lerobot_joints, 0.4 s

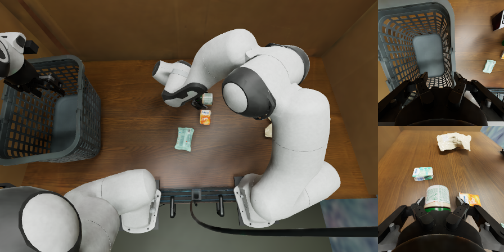R joints 20 39 17 -108 -42 105 113, 458 -69 40, -9 -69 -72, -99 10 4, 85. L joints 15 -26 18 -137 9 112 -17, 339 503 355, -1 0 -100, 0 -100 0, 72. Camera 7 38 907, 33 -1 -94, -4 -100 0
{"right_j1.pos": 20.2, "right_j2.pos": 39.4, "right_j3.pos": 16.7, "right_j4.pos": -108.3, "right_j5.pos": -42.0, "right_j6.pos": 105.2, "right_j7.pos": 112.9, "right_grip.pos": 100, "left_j1.pos": 14.7, "left_j2.pos": -25.8, "left_j3.pos": 18.3, "left_j4.pos": -136.7, "left_j5.pos": 8.6, "left_j6.pos": 111.6, "left_j7.pos": -16.7, "left_grip.pos": 84}

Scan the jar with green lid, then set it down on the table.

{"right_j1.pos": 20.6, "right_j2.pos": 40.6, "right_j3.pos": 16.2, "right_j4.pos": -108.0, "right_j5.pos": -43.9, "right_j6.pos": 107.3, "right_j7.pos": 114.9, "right_grip.pos": 59, "left_j1.pos": 14.7, "left_j2.pos": -25.8, "left_j3.pos": 18.3, "left_j4.pos": -136.7, "left_j5.pos": 8.6, "left_j6.pos": 111.6, "left_j7.pos": -16.7, "left_grip.pos": 84}
